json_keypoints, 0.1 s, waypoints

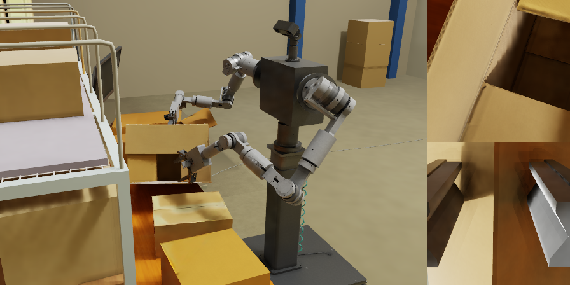R 413 -480 263, 41 84 -36, -9 -35 -93, 33. L 499 29 237, 35 -72 -60, 17 -58 80, 73. Camera 930 1682 992, -32 -88 -34, -94 34 0
{"right": {"points": [364.1, -580.3, 306.4, 415.9, -470.3, 288.3, 411.0, -489.1, 238.7]}, "left": {"points": [457.2, 115.8, 308.9, 506.7, 2.1, 274.4, 491.0, 56.0, 200.0]}}

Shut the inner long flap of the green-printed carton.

{"right": {"points": [359.1, -596.4, 288.8, 410.8, -486.7, 273.3, 407.1, -501.1, 229.1]}, "left": {"points": [465.8, 121.4, 298.8, 498.1, -1.7, 278.3, 504.0, 49.1, 199.1]}}
